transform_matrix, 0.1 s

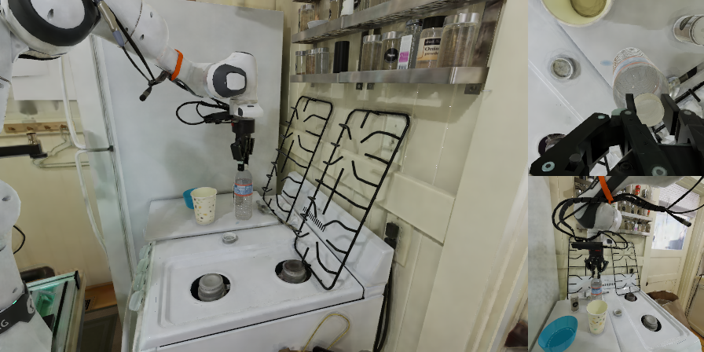R 601 256 231, -1 -1 -100, 74 67 -1, 28. Camera 256 -550 508, 44 83 -34, 89 -46 2
matrix: -0.669 0.743 -0.012 0.601 0.743 0.669 -0.006 0.256 0.004 -0.013 -1.000 0.231; gripper: 0.028

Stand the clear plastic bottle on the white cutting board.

matrix: -0.670 0.743 -0.002 0.598 0.743 0.670 0.000 0.255 0.001 -0.001 -1.000 0.233; gripper: 0.000
